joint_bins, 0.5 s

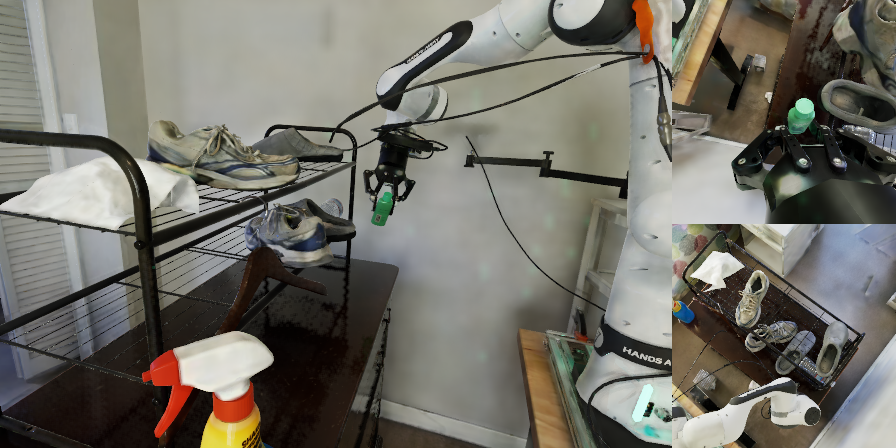R joints -22 12 -13 -109 24 108 26, 501 -242 217, 3 40 -92, 94 30 17, 38. Camera 293 682 443, 33 -90 -28, -93 -35 5

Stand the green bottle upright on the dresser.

114 174 130 158 151 103 138 1
